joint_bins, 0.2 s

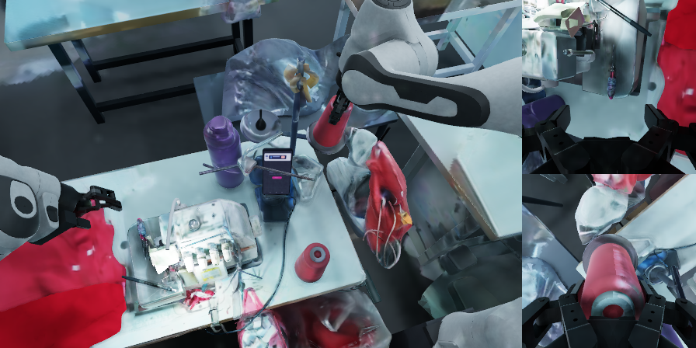R joints 1 6 16 -111 1 123 101, 578 -170 308, 8 8 -99, -77 64 -1, 59. L joints -63 -26 79 -132 4 123 142, 473 438 252, 3 -39 -92, -8 92 -39, 85. Camera 53 176 1048, 47 -13 -87, -27 -96 0

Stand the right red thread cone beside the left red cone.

128 124 128 139 129 113 128 57 128 128 128 128 128 128 128 255
